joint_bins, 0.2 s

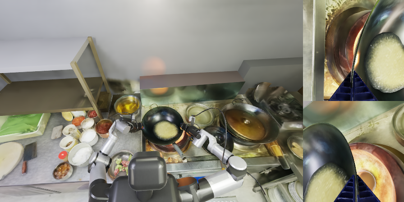R joints -44 -90 49 -106 -51 19 -15, 545 -327 224, 84 21 -50, -5 -89 -45, 5. L joints -60 31 -23 -81 61 75 41, 539 16 194, 41 -53 -75, 5 -80 59, 3. Camera -92 -43 1227, 68 -2 -73, -6 -100 -2

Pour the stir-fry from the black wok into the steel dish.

123 122 138 139 103 128 115 0 95 104 124 200 139 122 164 0
